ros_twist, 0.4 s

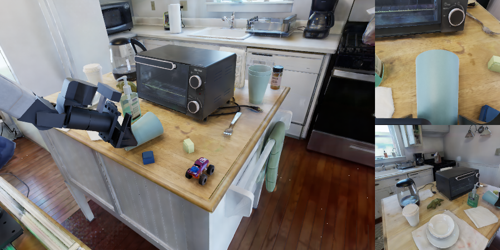R 355 -101 35, 81 -22 -55, -27 -96 -1, 74. Camera 7 -555 423, 70 46 -54, 52 -85 -5

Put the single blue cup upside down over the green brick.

twist: {linear: {x: 0.002, y: 0.001, z: 0.001}, angular: {x: 0.00, y: -0.01, z: 0.00}}
gripper: {position: 0.074}
